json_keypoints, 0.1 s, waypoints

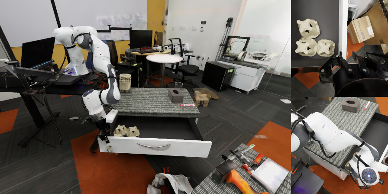R 466 -492 -57, 28 -8 -96, 13 -98 12, 46. Camera 817 -1062 598, -15 87 -47, 99 17 0
{"arm": {"points": [433.3, -481.8, 58.0, 462.1, -459.2, -61.0, 470.8, -524.3, -52.8]}}

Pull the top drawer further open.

{"arm": {"points": [436.8, -490.1, 49.6, 466.1, -466.9, -69.1, 474.3, -532.0, -61.5]}}
